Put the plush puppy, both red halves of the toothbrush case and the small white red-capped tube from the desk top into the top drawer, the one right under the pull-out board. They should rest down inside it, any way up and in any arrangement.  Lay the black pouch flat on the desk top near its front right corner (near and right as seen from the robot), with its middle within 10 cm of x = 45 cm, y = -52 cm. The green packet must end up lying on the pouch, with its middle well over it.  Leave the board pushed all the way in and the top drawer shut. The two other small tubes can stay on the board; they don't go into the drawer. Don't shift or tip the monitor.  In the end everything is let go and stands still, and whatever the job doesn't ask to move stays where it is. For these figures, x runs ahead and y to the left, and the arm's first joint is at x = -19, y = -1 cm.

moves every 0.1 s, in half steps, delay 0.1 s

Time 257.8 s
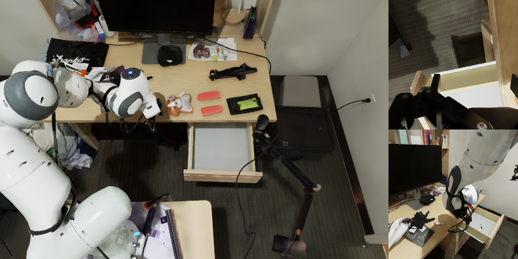C563 R456763391516599495527501596088e398620323

R436496567493500492500
R435498569493500492500
R428496578494502491500
R438498566496500492500
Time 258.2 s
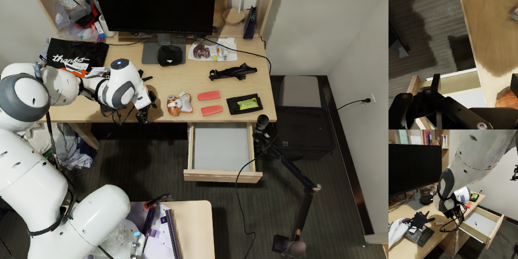C563 R447760401520598494529500596088e392624323

R433498568494500491500
R431500571493500492500
R427498575492502491500
R433500568493500492500
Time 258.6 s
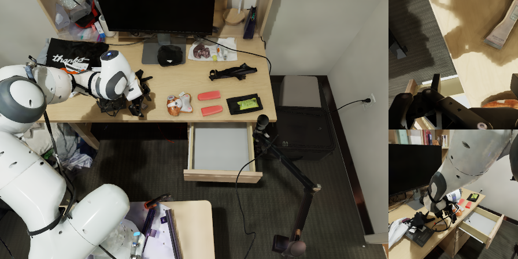C563 R440759410523597493531500595088e389629323

R438502561493500492500
R443504552493498492500
R445504546495498494500
R448506541495498494500
